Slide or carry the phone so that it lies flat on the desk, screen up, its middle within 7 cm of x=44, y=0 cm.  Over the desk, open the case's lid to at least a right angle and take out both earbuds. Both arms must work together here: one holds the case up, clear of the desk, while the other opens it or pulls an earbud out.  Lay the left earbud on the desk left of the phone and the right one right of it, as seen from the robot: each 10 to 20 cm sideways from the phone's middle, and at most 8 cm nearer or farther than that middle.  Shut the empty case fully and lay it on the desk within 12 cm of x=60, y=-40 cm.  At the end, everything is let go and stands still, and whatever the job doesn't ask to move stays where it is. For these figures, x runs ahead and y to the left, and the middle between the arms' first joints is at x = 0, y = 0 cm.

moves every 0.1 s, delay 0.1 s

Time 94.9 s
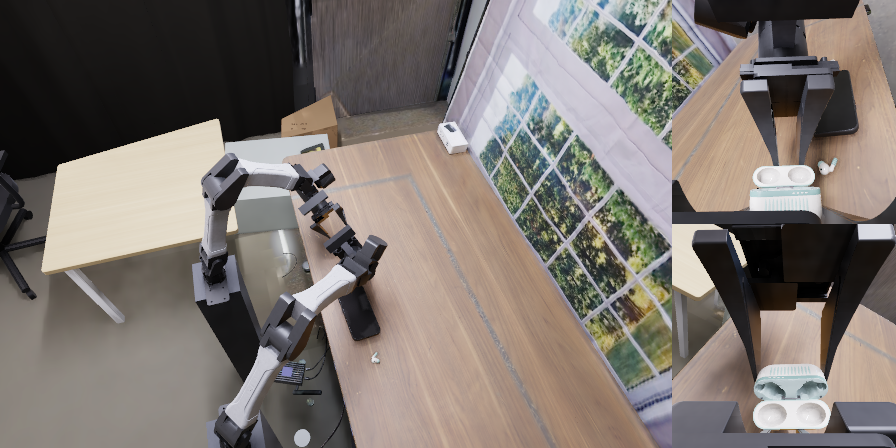C553 R515779436470544585578461548020 L509776443561538430421541454056

R492472504503499497500
R492471504503499497500
R493472504503499497500
R493475505504498497500
R495481506504498497500
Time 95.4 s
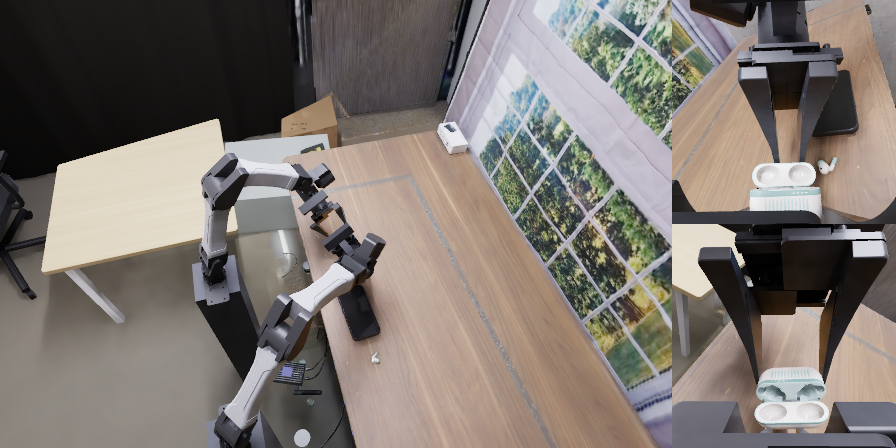C553 R514776436471546584578461548020 L509776444561538430422541454056

R499490506503499498500
R503498503
R505505500
R505506500
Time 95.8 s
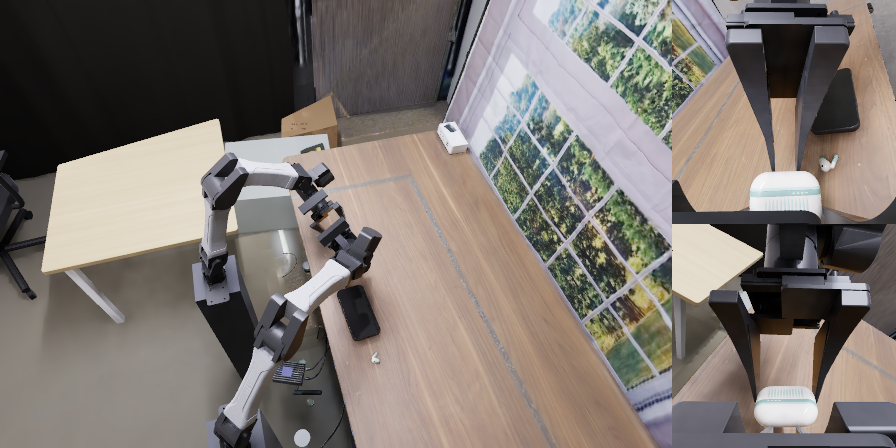C553 R512771438471544585577458548020 L509776445562538431422542453057

R505505499
R504505500
R504505500
R504506500
R503506500
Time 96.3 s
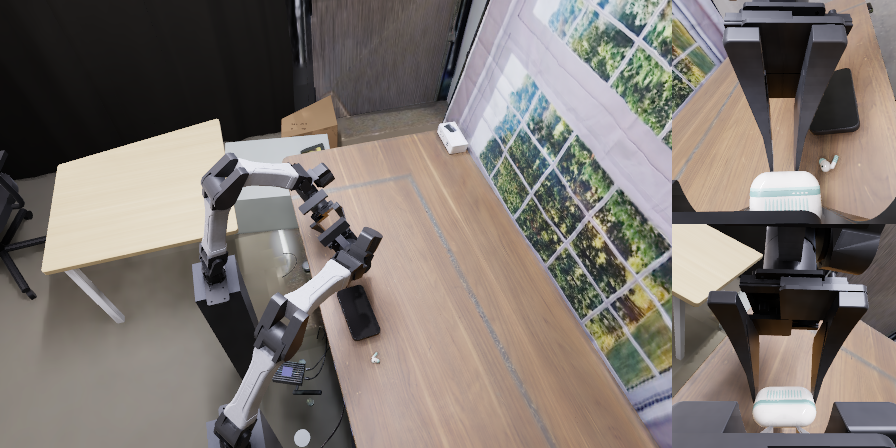C553 R512771438471543585577457548020 L509776444561538431422542454057

R502507500
R501508500
R501508499
R503506494
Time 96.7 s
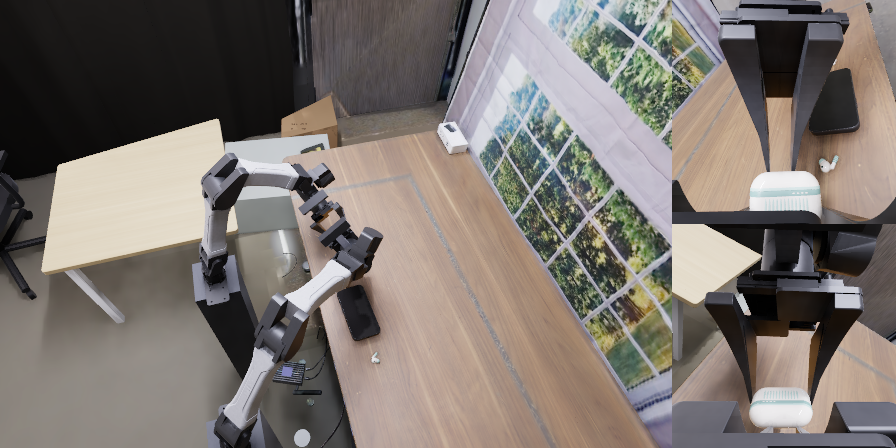C553 R512770438471543586576456548020 L509776444561538431422542454057

R505505489
R502498485499500501540
R500492481499500501540
R497494484498500501540 L499500502
R493492490498500501520 L499500503
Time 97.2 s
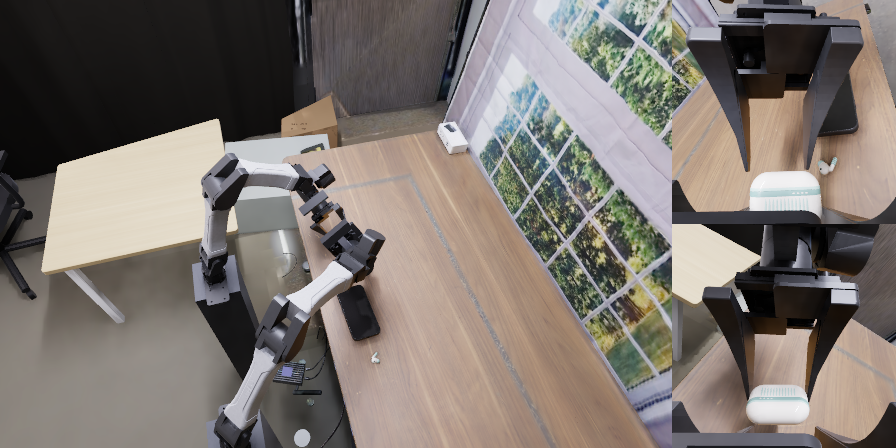C553 R514771436471542586577457547061 L509776443561538430421541454057

R491489495498500500506 L499500503
R491489495 L500500502
R493488494
R493488494
R493488494
R493488494
R493489494
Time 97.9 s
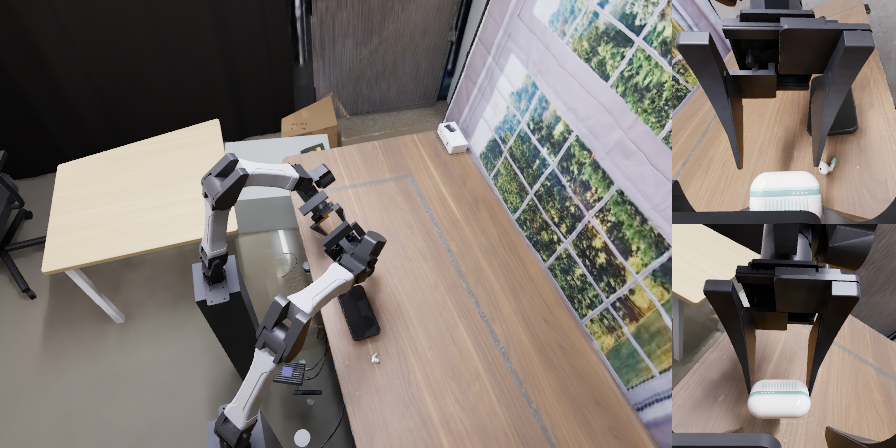C553 R514771436471542586577457547073 L509776443561538430421541454057

R493489494
R495492495
R497498496
R499507497
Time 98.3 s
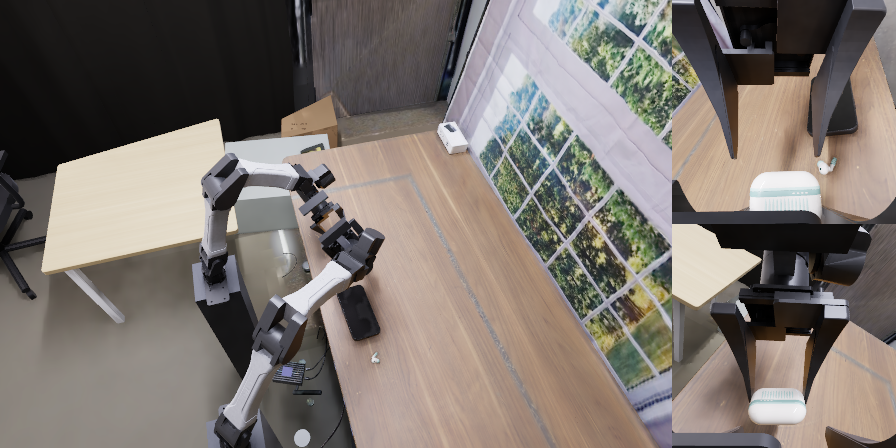C553 R512766435471542586576456547073 L509776443561538430421541454056

R500513497497501501500
R500513498
R501509499
R501504501
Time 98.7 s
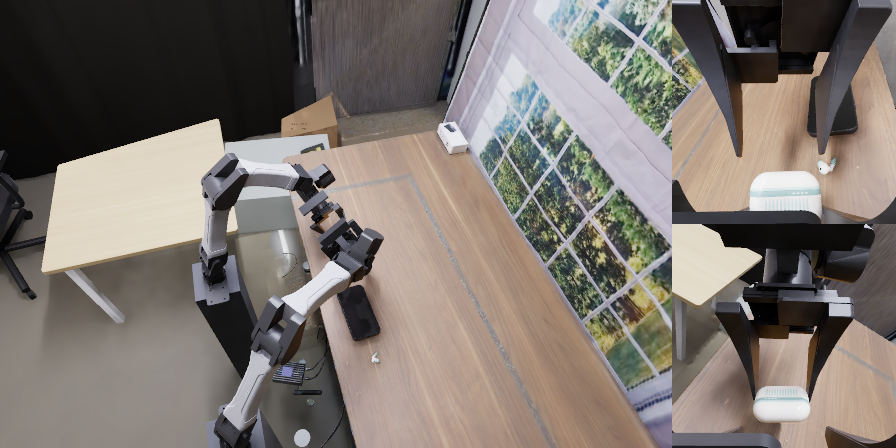C553 R512767434471543585577457548073 L509776443561538430421541454056

R501503502
R501503502
R501503501
R501503501
R501503501
R501503501
R501503501
R501502501
R501502501
R501502501
R498504506
R496506510
R495506510
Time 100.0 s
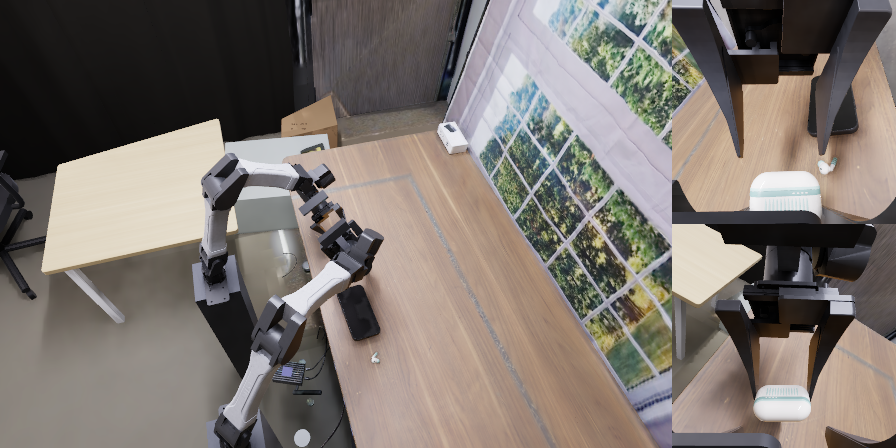C553 R512768434471543585577457548073 L509776443561538430421541454056

R495504510
R498501510
R501498508
R502497509
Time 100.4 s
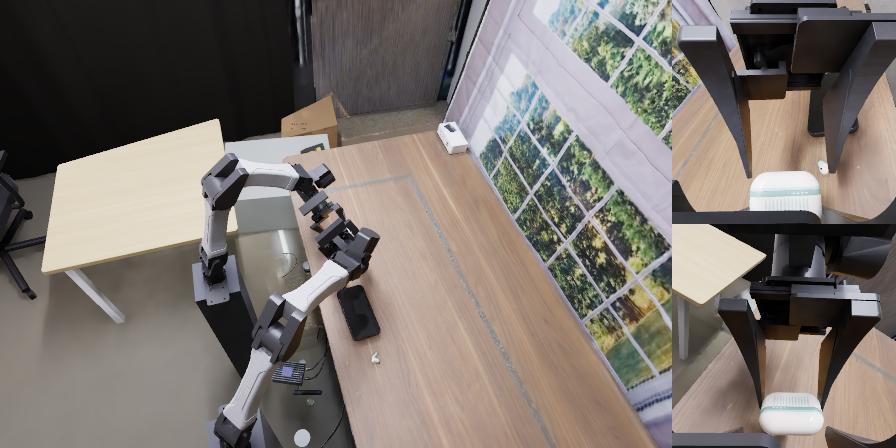C553 R510771437470544585576458549073 L509776443561538430421542454056

R501496510
R501494510
R500494510
R500494509
